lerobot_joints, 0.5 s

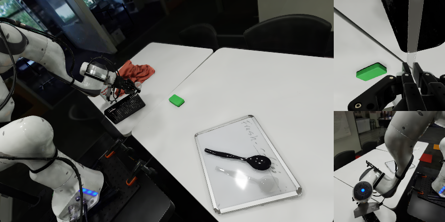R joints 58 40 -20 -115 -49 153 129, 523 332 127, 46 -29 -84, 65 75 10, 12. Camera 222 -619 684, 30 71 -64, 66 -64 -40
{"j1.pos": 58.2, "j2.pos": 40.0, "j3.pos": -19.6, "j4.pos": -115.2, "j5.pos": -49.2, "j6.pos": 153.2, "j7.pos": 129.3, "grip.pos": 14}

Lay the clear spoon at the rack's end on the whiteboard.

{"j1.pos": 54.9, "j2.pos": 29.3, "j3.pos": -18.9, "j4.pos": -118.4, "j5.pos": -47.3, "j6.pos": 148.7, "j7.pos": 120.7, "grip.pos": 1}
